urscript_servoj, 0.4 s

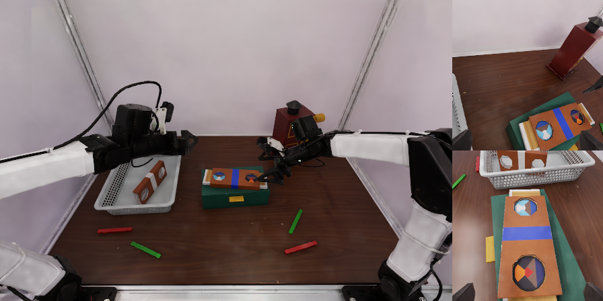R joints 25 102 71 -20 -44 -42, 346 -112 154, 12 82 -56, 99 -13 2, 94. L joints -36 78 61 -8 -1 -19, 356 142 266, 74 -52 -42, -43 -85 29, 94. Camera -176 10 659, 77 0 -63, 0 -100 0
servoj([0.4314, 1.7730, 1.2308, -0.3564, -0.7662, -0.7346]) # right
rq_move(1) # right
servoj([-0.6319, 1.3664, 1.0711, -0.1360, -0.0241, -0.3312]) # left
rq_move(0) # left

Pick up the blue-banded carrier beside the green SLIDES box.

servoj([0.4437, 1.8064, 1.2549, -0.3611, -0.7570, -0.7221]) # right
